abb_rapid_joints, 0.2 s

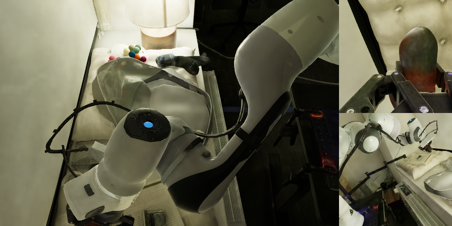R joints 4 57 31 -71 -33 150 -48, 773 393 131, 38 30 -88, -93 10 -36, 47. Camera 582 513 744, 8 -62 -78, -99 -13 0
MoveAbsJ [4.4,57.5,31.1,-70.6,-33.1,149.9,-47.9], vmax, fine, tool0;
g_MoveTo 46.6;

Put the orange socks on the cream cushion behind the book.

MoveAbsJ [8.0,63.1,28.8,-63.3,-34.5,149.9,-48.0], vmax, fine, tool0;
g_MoveTo 7.1;
